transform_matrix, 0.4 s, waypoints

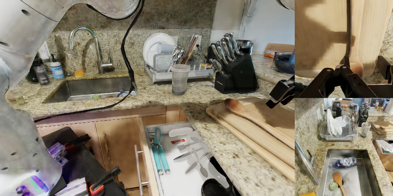R 599 -447 145, 19 30 -93, -89 46 -3, 51. Camera 48 -444 366, 62 63 -46, 71 -71 -1
matrix: -0.419 -0.888 0.189 0.599 -0.836 0.459 0.302 -0.447 -0.355 -0.032 -0.934 0.145; gripper: 0.051

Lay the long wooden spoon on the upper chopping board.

matrix: -0.435 -0.887 0.156 0.584 -0.834 0.462 0.301 -0.446 -0.339 0.001 -0.941 0.153
